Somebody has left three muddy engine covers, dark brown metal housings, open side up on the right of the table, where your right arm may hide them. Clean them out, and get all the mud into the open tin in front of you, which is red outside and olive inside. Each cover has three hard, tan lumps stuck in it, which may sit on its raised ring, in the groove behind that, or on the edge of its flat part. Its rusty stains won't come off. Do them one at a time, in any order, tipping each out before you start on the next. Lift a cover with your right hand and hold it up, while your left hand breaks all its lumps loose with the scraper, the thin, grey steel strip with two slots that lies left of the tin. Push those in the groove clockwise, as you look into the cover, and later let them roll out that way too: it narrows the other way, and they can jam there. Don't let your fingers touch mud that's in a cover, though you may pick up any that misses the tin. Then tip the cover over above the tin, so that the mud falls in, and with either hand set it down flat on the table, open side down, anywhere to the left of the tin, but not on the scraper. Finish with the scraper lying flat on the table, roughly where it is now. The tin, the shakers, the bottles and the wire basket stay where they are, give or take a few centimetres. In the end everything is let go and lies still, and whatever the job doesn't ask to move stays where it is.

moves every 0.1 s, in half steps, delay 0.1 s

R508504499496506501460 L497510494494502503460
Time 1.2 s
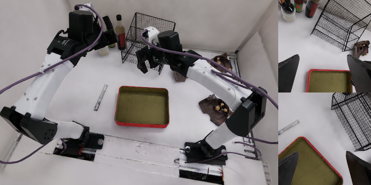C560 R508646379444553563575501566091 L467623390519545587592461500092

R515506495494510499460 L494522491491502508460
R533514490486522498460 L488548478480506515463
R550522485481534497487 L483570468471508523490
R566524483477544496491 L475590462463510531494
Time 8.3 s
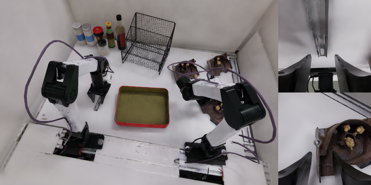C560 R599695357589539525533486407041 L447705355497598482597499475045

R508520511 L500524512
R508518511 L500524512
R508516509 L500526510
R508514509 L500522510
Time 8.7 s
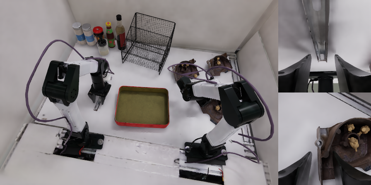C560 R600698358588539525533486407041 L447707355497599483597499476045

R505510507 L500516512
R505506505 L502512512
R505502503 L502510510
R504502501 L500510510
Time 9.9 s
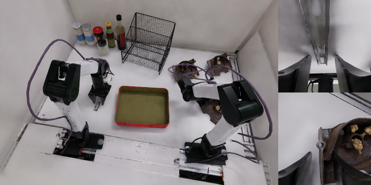C560 R600700359588539526533487407041 L447709355497599483597499476045

L501508506
L501508506
L501508506
L501508506
R500500500500500500460 L501508506500500500460
R500500500500500500460 L501508506502500500460
R500500500502500500474 L501508506502500500468
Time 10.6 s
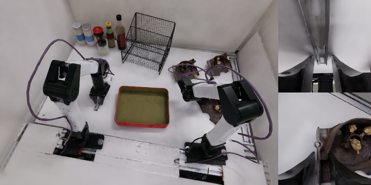C560 R600700358588539526533487407025 L447709355497598483597499476027

R500498500500500500478 L499506508502502500480
R500498500500500500478 L499506508502502500480
R500498500500500500478 L499506508502502500480
L499506508
L499506508
L499506508
L499506508
L499506508
L499506508
L499506508
L499506508
L499506508
L499506506
L499506508
L499506508
L499506508
R498490502 L499498508
R498482502 L499488508
R498462502494496503490 L499472508506504501490
R498446502489492506490 L499456508508506501490
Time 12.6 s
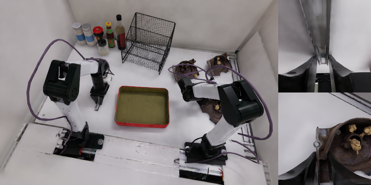C560 R601699358588539526533487407023 L447709355498598483597498476022

R494432503478482512490 L500442510516510501490
R489426506466476516490 L500428512525514502490
R479430506458468517490 L498418512531516503490
R470438501452462518490 L497416507531518505490
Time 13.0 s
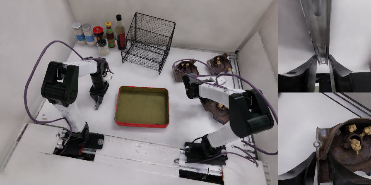C560 R600691358584545528539483410023 L447706357498599489597499474022

R461448494448458519490 L495424497527520506490
R456450489449456521490 L494432491523520506490
R452448490451454520490 L492436487523518506490
R449448488455452522490 L492436487523518506490
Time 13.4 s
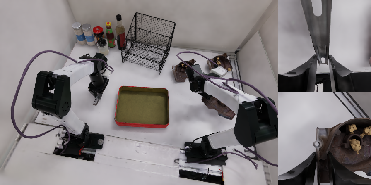C560 R596683356575559530555470422023 L448697359499600504594503467022

R449446486457450521490 L494436489525518506490
R445446487459448521490 L496436488525518504490
R443446489461446521490 L502440488525518504490
R439446490463444520490 L506444485525516504490
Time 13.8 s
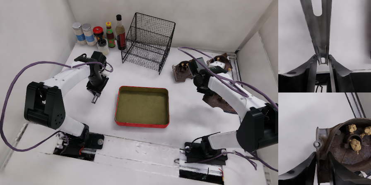C560 R591676354563571531572462441023 L448690359500599516592506461022

R439448488465444522490 L511446482525516502490
R439448486467442522490 L515448481527514502490
R437448486471442523490 L517450483526514500490
R435450487473440523490 L519452483528512499490
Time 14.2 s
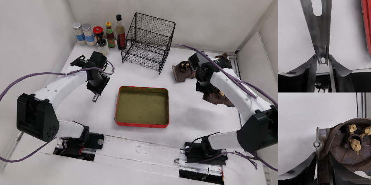C560 R585670352550581531586461466023 L451684357503596527589510455022

R433450487476440524490 L522452486528510497490
R431452487478440524490 L522452488530508495490
R431454487480438524490 L525450492531506493490
R429456486482438525490 L525450494531506491490
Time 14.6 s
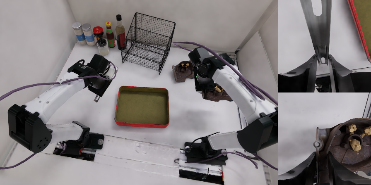C560 R578664349535589530594466493023 L455679354508593536585513449022

R427460486482438525490 L528448495533506488490
R425462486484438527490 L528448499533504488490
R421464489486436527490 L530448499532504486490
R419468489487436529490 L530448499532504484490
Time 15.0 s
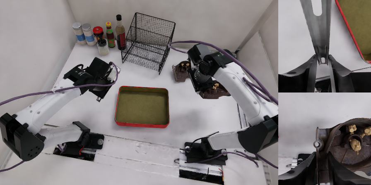C560 R571659346519594529594474521023 L459674352514588545582515445022

R417470490489436528490 L530446499534502484490
R417472490491436530490 L530446499534502482490
R415476490493436530490 L531444501533502480490
R413478490493436532490 L529444503531500479490
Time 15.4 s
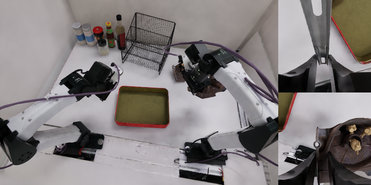C560 R563656342504597525587485547023 L464670350522582553579517442022

R411480491495436533490 L531442503531500479490
R408480493498436535490 L533440503531500477490
R408482493500436535490 L533440501530502475490
R404482494502436538490 L531440501530500473490
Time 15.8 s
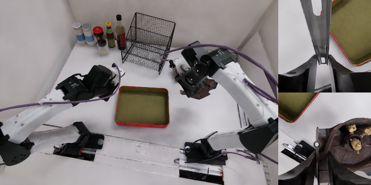C560 R556656339489598519572495569023 L469665348530575559578517439022

R404486494505436540490 L531438501530500473490
R402490496505436542490 L533436501530500471490
R400494497507436543490 L533436503527500469490
R400500495507436543490 L533436503527500469490
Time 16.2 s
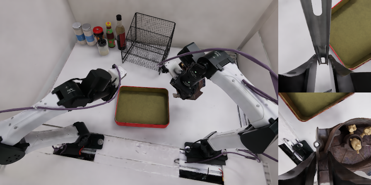C560 R548655337476596513552502586023 L473660346539566564576517437022

R401508490508436545490 L533434501525500467490
R401508488510436547490 L534432498525500465490
R401506488510436549490 L534430498524500463490
R401502488513436553490 L532430499522498464490
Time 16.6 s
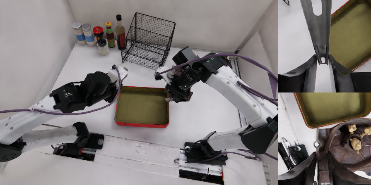C560 R541659334464593504528506596023 L478656345547557567575514435022

R401502490515436554490 L534430498522498464490
R401504488516436556490 L534430498520498462490
R401502488516434558490 L536438496520500460490
R398500487517434562490 L535442494517500459490
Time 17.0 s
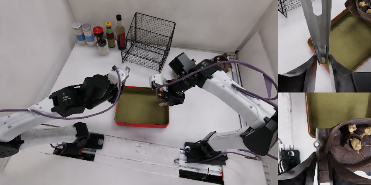C560 R534665332453588496504506600023 L483652343555548568573512433022

R396498487519436564490 L537446490517500459490
R396496485519436566490 L540446487517500457490
R398490485519438566490 L542448487515500455490
R400482484519440566490 L541448489514498453490
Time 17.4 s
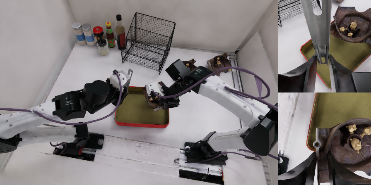C560 R528671330444582487479501598023 L489651341563538568571508430022

R411476487516450558490 L543448489510498454490
R419472489511460553490 L545446488508498452490
R432468491508470545490 L545448488505496455490
R440468492503476540490 L541452491501494459490
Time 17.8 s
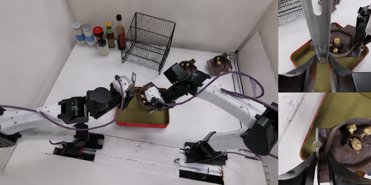C560 R523673330436575482464492593023 L495651338569528567569502428022

R446468491500480535490 L535456494498494464490
R448468491499482533490 L530462495497492468490
R450468490499482531490 L522464496497492472490
R450470490499482531490 L519464495498494474490
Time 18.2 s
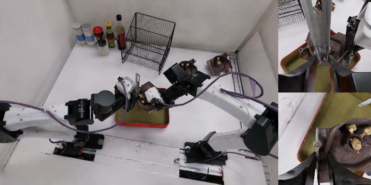C560 R521673330435574482462489592023 L501651336571524567569496428022

R454470490497484529490 L515462495498494474490
R460472491496486527490 L516462497498494474490
R468474491496490523490 L513466496498494476490
R476478492497492517490 L510466496498496478490
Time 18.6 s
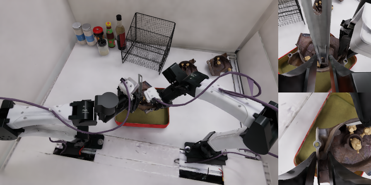C560 R518672330431569479459486590023 L504651336571522567570493428022

R487484492496496511490 L506466497499496480490
R493490493497498507490 L502464498499496480490
R497494496 L502464498499496482490
R500496498 L500466498499496484490
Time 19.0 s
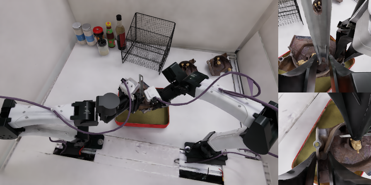C560 R515670329427564476457484589023 L505651335571521567570491429022

L500466498499496484490
L500468500500496486490
L498472500500496488490
L498476502500498490490
